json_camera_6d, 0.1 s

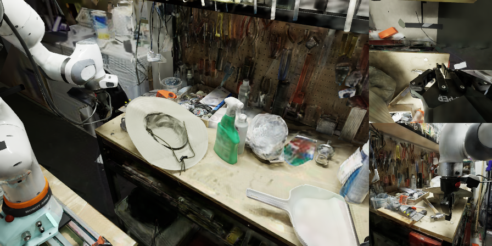R -359 -15 1124, 0 81 58, -82 -34 47, 14. Camera 693, 0 -82 -58
{"arm": {"position": [-0.359, -0.015, 1.124], "rotation": [-0.579, 0.471, -0.666, -0.816, -0.337, 0.470], "gripper": 0.014}}

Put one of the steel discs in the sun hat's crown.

{"arm": {"position": [-0.341, -0.040, 1.097], "rotation": [-0.601, 0.462, -0.653, -0.800, -0.350, 0.488], "gripper": 0.000}}
